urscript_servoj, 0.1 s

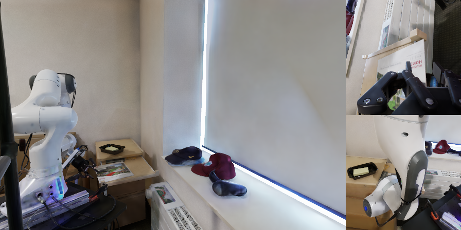R joints 53 46 -4 -127 -48 117 51, 330 126 -6, 19 -85 -49, -55 32 -77, 40. Camera -377 -814 531, 88 45 -13, 46 -89 1
servoj([0.9282, 0.8014, -0.0724, -2.2125, -0.8364, 2.0493, 0.8847])
rq_move(136)

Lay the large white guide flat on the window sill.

servoj([0.9168, 0.8201, -0.0685, -2.1927, -0.8572, 2.0430, 0.8995])
rq_move(135)
